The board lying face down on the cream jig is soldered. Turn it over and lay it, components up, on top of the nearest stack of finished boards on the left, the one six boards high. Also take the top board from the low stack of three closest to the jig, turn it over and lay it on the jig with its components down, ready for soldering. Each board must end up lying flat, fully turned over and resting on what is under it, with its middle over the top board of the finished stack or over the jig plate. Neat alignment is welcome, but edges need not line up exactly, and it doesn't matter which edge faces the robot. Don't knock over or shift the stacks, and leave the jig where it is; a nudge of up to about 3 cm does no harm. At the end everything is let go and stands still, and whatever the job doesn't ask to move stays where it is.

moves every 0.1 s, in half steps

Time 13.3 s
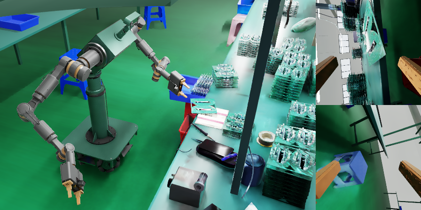C534 R405775473526523406473408470072e326728577 L548764680565521427487598516072e509770807

L517510482e502494488
L503500497
hold
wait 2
L506498489
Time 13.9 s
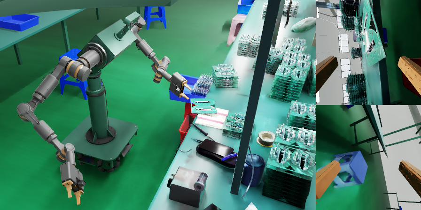C534 R405775473526523406473408470072e326728577 L549764678566521427487598516072e509769805

L511498478
L507498484498500501500
L510500487
L517500482
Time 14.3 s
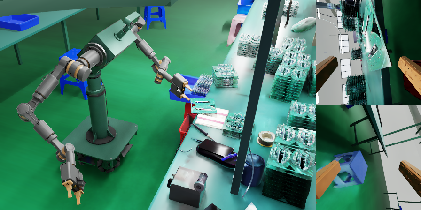C534 R405775473526523406473408470072e326728577 L551765674565521427487598516072e510768803

L520498479
L510498487
L506498493
L507500491
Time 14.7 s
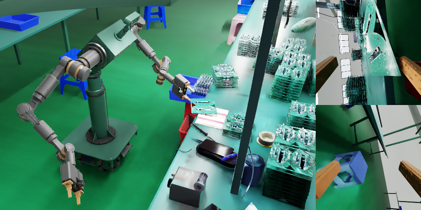C534 R405775473526523406473408470072e326728577 L553765672565520427487598516072e510766800

L506500493
L503498497
L503498497501500502485
L501496497503500503485
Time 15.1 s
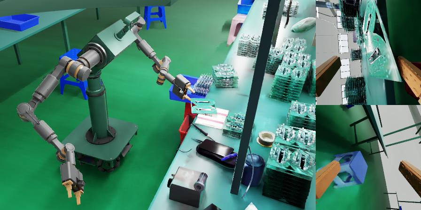C534 R405775473526523406473408470072e326728577 L554765671565522427485598516061e511766799

L502494499503500503479
L502496499503500501484
L502496499503500501478
L499496498503500503483
